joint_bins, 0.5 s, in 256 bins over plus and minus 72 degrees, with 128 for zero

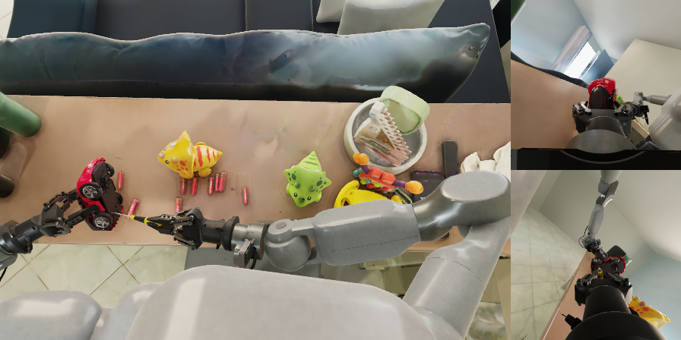R joints 6 55 -91 124 9 -3 20, 199 223 88, 4 99 -16, 73 8 68, 14. L joints 7 13 90 -92 -112 -30 80, 239 370 81, 61 -79 1, -62 -48 62, 88. Camera 115 -18 892, 28 3 -96, 13 -99 0

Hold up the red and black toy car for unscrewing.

131 128 127 128 123 127 127 0 128 128 128 128 128 128 128 135
